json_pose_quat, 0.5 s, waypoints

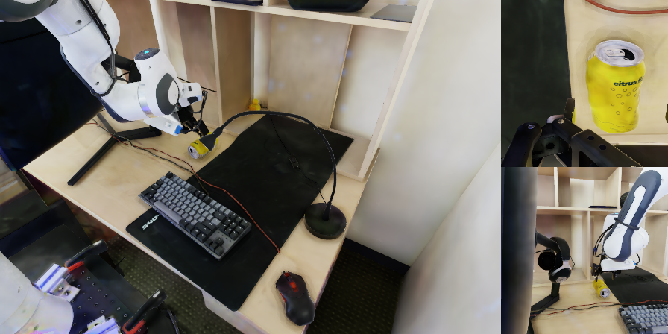R 643 169 91, 35 0 -94, 0 100 0, 88. Camera 92 -466 635, 62 44 -65, 58 -81 0
{"arm": {"position": [0.643, 0.169, 0.091], "rotation": [0.176, 0.000, 0.984, -0.001], "gripper": 0.088}}

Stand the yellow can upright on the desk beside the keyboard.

{"arm": {"position": [0.667, 0.170, 0.025], "rotation": [0.174, -0.003, 0.985, 0.003]}}
